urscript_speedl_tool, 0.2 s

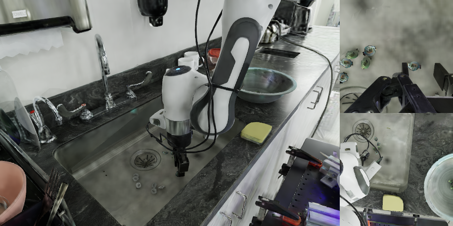R 15 538 529, 0 100 -2, 19 -2 -98, 40. Camera 572, -2 52 86, 100 3 0

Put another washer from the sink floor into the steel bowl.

speedl(in_tool([-0.001, 0.000, 0.010, 0.00, 0.00, 0.00]), a=5)
rq_move(135)
